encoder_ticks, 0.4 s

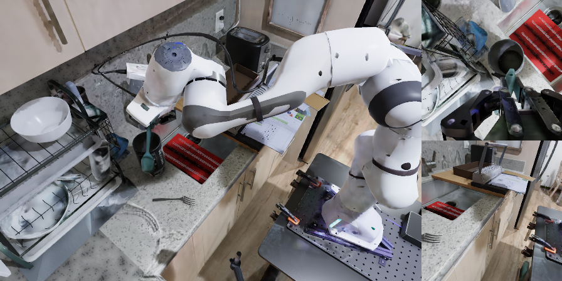R joints 34 10 -2 -97 -21 127 -98, 637 317 486, 46 -4 -89, -61 -74 -28, 16. Camera 157 654 1074, 38 -52 -77, -81 -59 0
2430,2164,2020,949,1811,3496,930,16

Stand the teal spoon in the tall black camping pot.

2451,2242,1982,1013,1519,3539,830,0
